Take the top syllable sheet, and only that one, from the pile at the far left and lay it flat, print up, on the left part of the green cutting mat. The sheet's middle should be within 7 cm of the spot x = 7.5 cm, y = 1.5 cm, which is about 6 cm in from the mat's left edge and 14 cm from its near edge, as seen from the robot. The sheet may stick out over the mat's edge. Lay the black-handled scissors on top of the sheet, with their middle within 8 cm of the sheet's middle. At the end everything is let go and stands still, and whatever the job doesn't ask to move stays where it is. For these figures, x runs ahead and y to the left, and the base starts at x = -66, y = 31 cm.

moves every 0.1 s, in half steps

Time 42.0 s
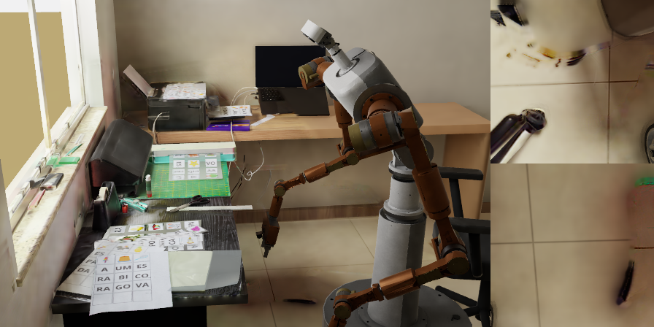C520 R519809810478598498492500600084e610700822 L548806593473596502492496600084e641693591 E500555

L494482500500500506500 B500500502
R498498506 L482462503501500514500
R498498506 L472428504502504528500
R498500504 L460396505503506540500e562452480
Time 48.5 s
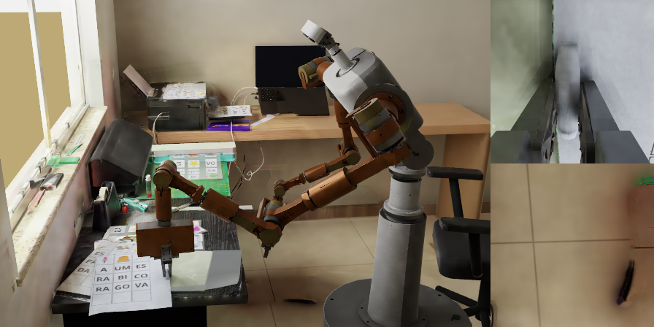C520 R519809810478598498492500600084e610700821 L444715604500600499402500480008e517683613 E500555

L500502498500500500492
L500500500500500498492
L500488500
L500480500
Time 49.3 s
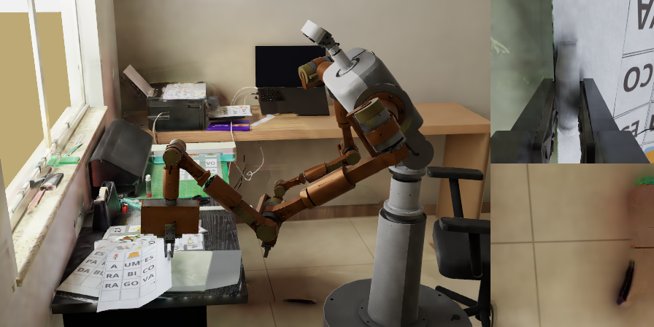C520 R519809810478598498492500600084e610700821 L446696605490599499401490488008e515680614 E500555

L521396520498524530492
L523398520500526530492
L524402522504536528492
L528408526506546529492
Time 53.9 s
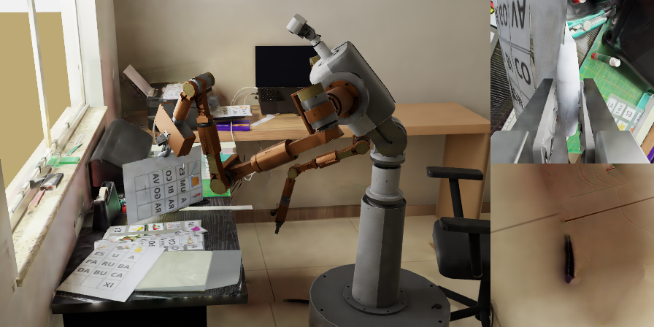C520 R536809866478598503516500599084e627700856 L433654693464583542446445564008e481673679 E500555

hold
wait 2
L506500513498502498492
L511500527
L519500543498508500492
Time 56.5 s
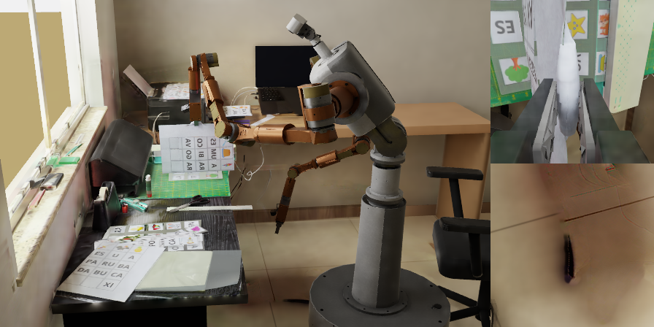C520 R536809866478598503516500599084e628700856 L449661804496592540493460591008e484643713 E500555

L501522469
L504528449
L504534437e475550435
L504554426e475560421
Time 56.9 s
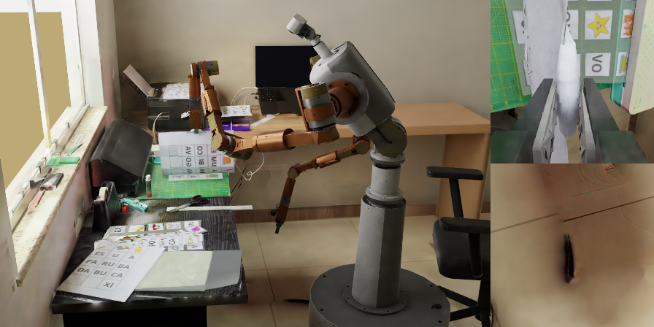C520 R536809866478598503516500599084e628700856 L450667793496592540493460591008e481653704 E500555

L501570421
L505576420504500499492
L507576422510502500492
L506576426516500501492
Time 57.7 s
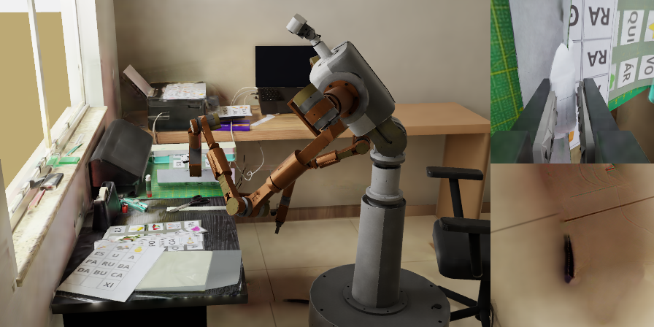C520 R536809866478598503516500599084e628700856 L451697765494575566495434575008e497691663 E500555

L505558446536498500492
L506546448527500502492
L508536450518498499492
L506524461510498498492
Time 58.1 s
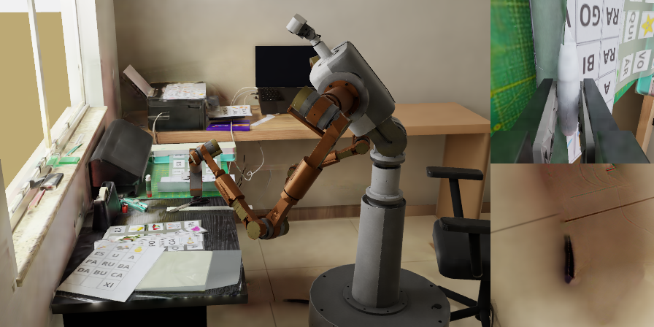C520 R536809866478598503516500599084e627700856 L452704754493561579496420560008e511700648 E500555

L503520467
L501510482
L501504494
L502504498
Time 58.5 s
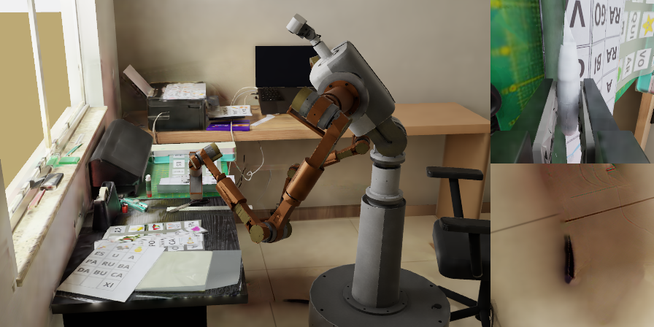C520 R536809866478598503516500599084e627700856 L453705752493560580496420559008e513701644 E500555

L502504498
L500504498
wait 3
L502500498498500500514
L501498496498500500514
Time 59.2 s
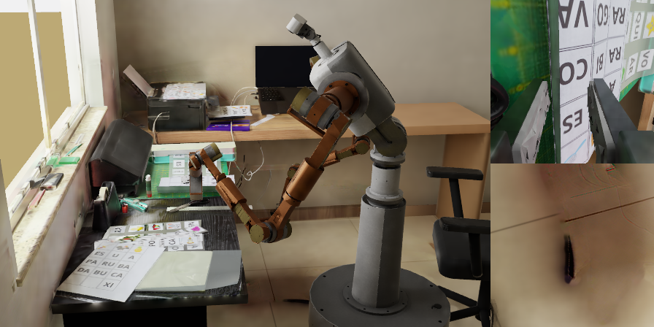C520 R536809866478598503516500599084e627700856 L453705751493561579496421561020e513701644 E500555

L496490488498498498512
L493484481495496497507
L489486471478484489505
L486490466461470482500
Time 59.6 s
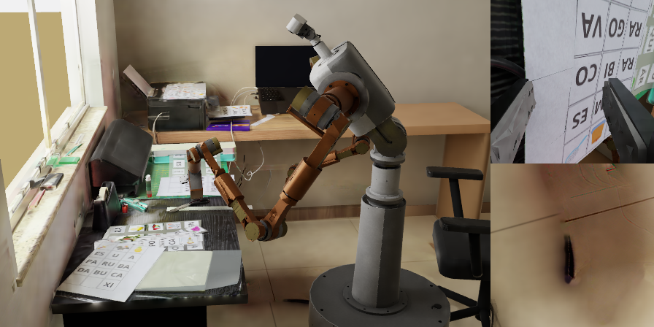C520 R536809866478598503515500599084e627700856 L451704745490571569483430570032e508699646 E500555

L487490470457468483500
L487492472457468483500
L488492474456468481500
L490492473456468481500
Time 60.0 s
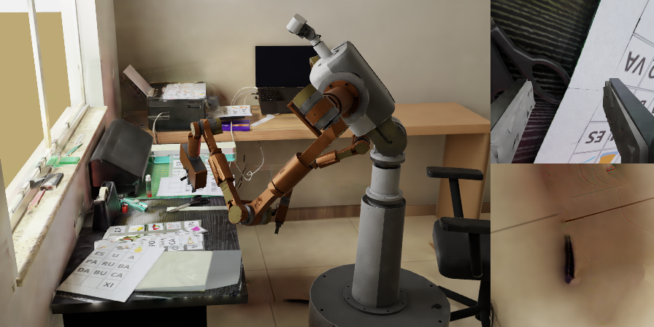C520 R536809865478598503515500599084e627700856 L449703738489592538455461580032e496690658 E500555

L490490475456468481500
L490490475456470481500
L489502471459470482505
L491512471461472484505
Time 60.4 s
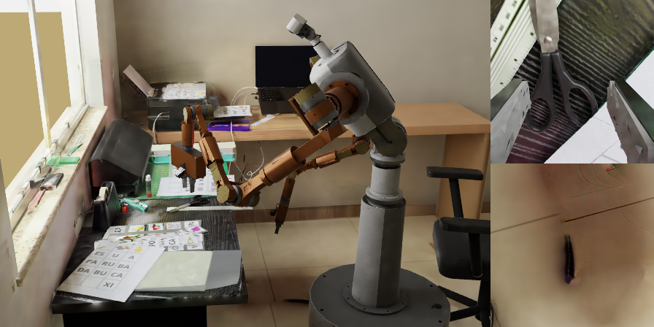C520 R536809866478598503515500599084e627700856 L447703732498600505433495574037e487681671 E500555

L497520480478486491500
L501524492
L501516496e512512500
L500504498e509506505
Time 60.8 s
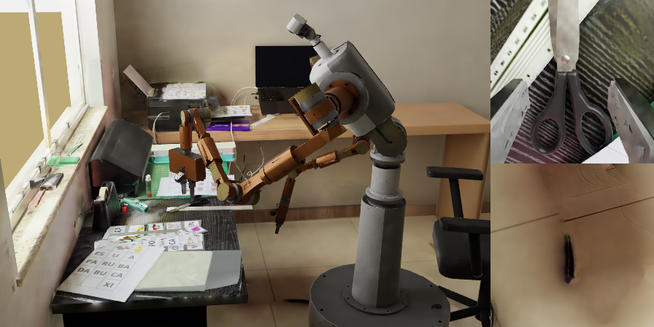C520 R536809866478598503516500599084e627700856 L447707730500600499431501572037e487681674 E500555

hold
hold
hold
L505514503502498500500
L507528507502496500500
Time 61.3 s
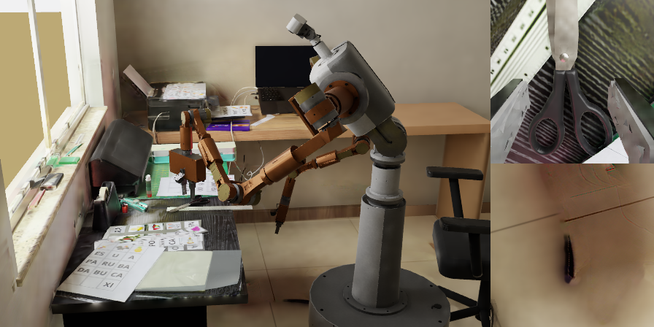C520 R536809866478598503516500599084e627700856 L447708730500600499430500571037e488682674 E500555

L507536503
L504540497
L503530495
L501518496
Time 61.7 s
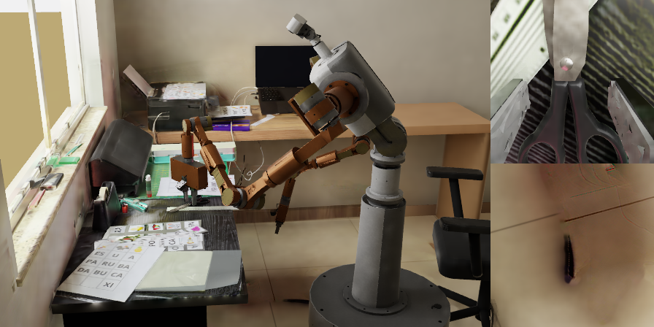C520 R536809866478598503516500599084e627700856 L448715731500600500429500571037e491684672 E500555

L500508498
hold
hold
hold
L500500498500498500463
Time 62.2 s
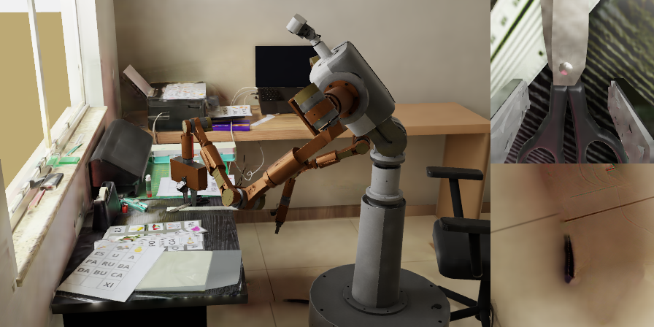C520 R536809866478598503516500599084e627700856 L448715730500600500429500571030e491685672 E500555

L500500500500498500463
L500500500500500500478
L500502500500500500479
L500500500500500500479
L501482496
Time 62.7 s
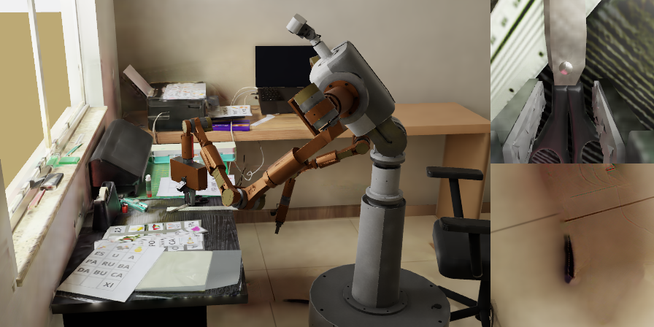C520 R536809866478598503516500599084e627700856 L448715730500600499429501571022e491684672 E500555

L500468490
L503446504
L505426515
L507454568
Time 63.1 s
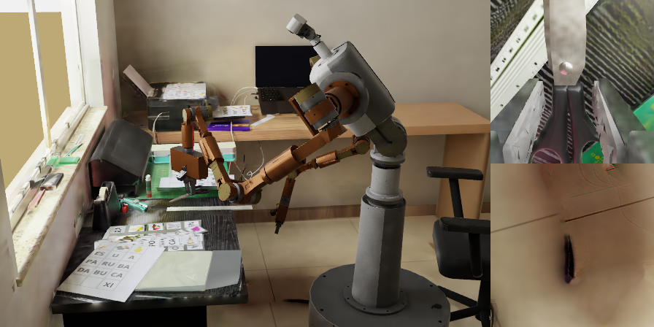C520 R536809866478598503515500599084e627700856 L448704732500600499429501570022e489680677 E500555

L511490614
L515498627
L515498627
L513508617
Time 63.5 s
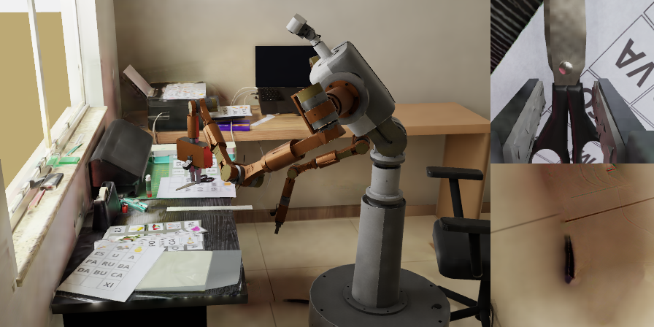C520 R536809865478598503515500599084e627700856 L451705758501600500429501570022e490672694 E500555

L511516608
L508534563
L504550524e499502496
L501542506e491504483
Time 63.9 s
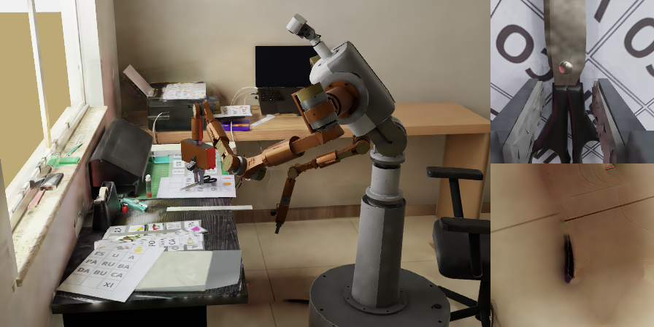C520 R536809866478598503516500599084e628700856 L453712771500600500429500571022e491667701 E500555

L500524500
L500510500
hold
hold
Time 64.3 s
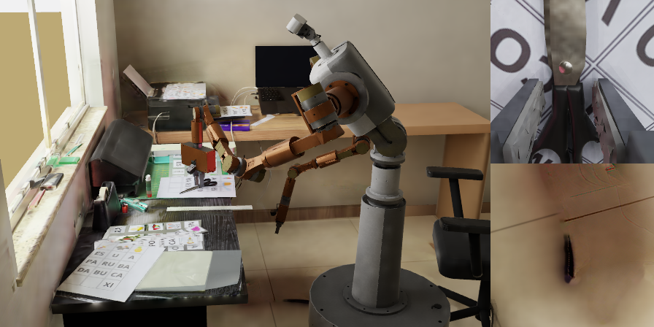C520 R536809866478598503516500599084e628700856 L453714771501600500429501571022e491668700 E500555

hold
L500500500500500500521
L500500500500500500521
L500500498500500500511
hold
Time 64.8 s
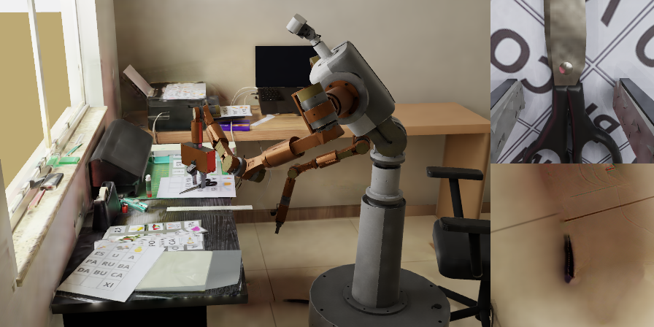C520 R536809866478598503516500599084e628700856 L453715771501600500429501571042e490668700 E500555

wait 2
L500488500
L500476500
L503446495
L507422491e471472495
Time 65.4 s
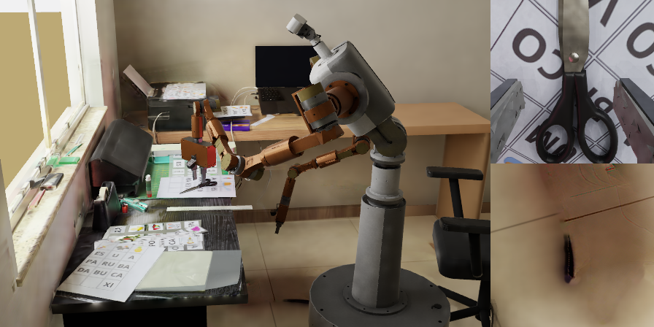C520 R536809866478598503516500599084e628700856 L454707770501600499429501570042e489666701 E500555

L520412474e471482485
L531406456
L527434465
L517460479
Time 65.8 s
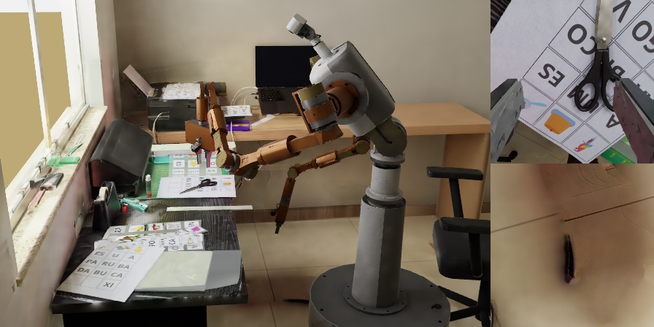C520 R536809866478598503516500599084e628700856 L459690764500600499429500571042e485664699 E500555

L509482490
L502496498e488496490
Le488496490
hold
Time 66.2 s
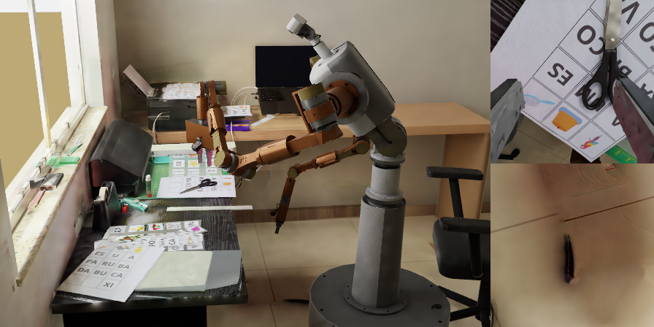C520 R536809866478598503516500599084e628700856 L460689762501600499429501570042e484663697 E500555

hold
hold
hold
hold
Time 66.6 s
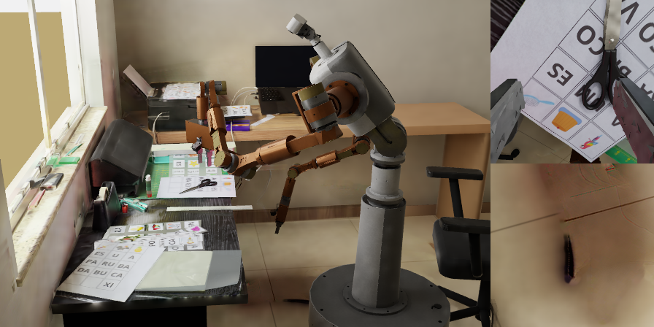C520 R536809866478598503516500599084e628700856 L460689762501600499429501570042e484663697 E500555

hold
hold
hold
hold
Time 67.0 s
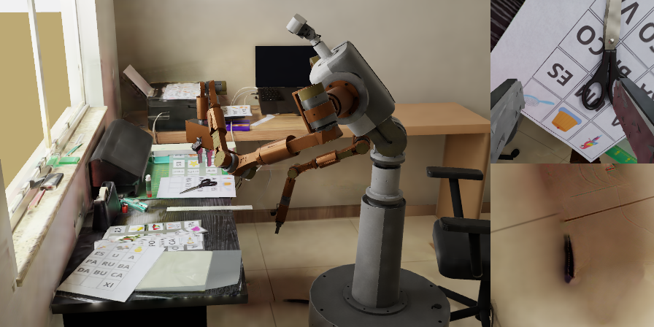C520 R536809866478598503516500599084e628700856 L460689762501600499429501570042e484663697 E500555

hold
hold
hold
hold
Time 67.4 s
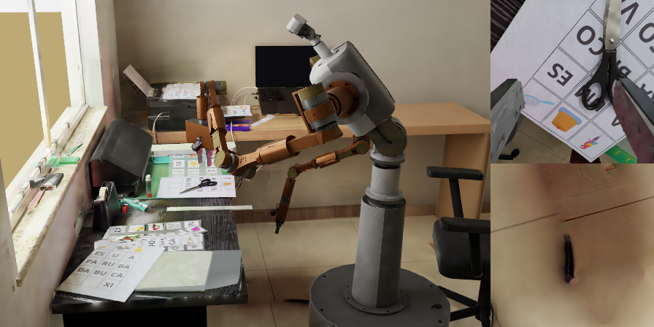C520 R536809866478598503516500599084e628700856 L460689762501600499429501570042e484663697 E500555

done
